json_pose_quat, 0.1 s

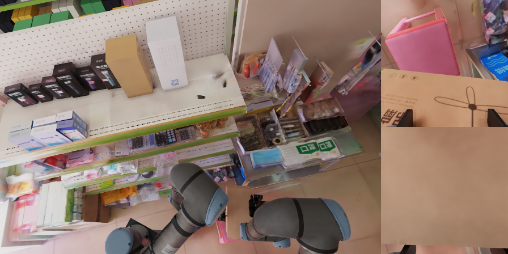R 416 -185 -505, -1 30 -95, 92 37 11, 88. L 354 -40 -508, 21 -29 -93, 92 37 10, 88. Camera 190 -21 868, 37 26 -89, 43 -90 -9
{"right": {"position": [0.416, -0.185, -0.505], "rotation": [0.088, -0.547, -0.823, -0.124], "gripper": 0.088}, "left": {"position": [0.354, -0.040, -0.508], "rotation": [0.172, 0.558, 0.810, -0.058], "gripper": 0.088}}

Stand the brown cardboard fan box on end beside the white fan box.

{"right": {"position": [0.419, -0.176, -0.479], "rotation": [0.085, -0.537, -0.827, -0.143]}, "left": {"position": [0.360, -0.039, -0.479], "rotation": [0.189, 0.556, 0.808, -0.042]}}
